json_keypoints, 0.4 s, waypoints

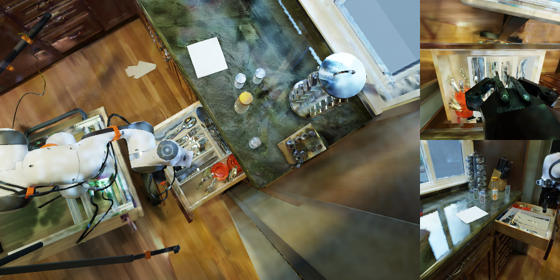R 353 -108 -3, -11 -1 -99, -16 99 0, 20. Camera 498 -214 1247, 4 10 -99, 93 -37 0
{"arm": {"points": [365.8, -106.7, 115.8, 356.3, -128.1, -3.6, 349.8, -88.5, -3.4]}}

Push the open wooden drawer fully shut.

{"arm": {"points": [254.9, -209.6, 105.0, 256.7, -229.2, -15.1, 249.6, -189.5, -14.9]}}
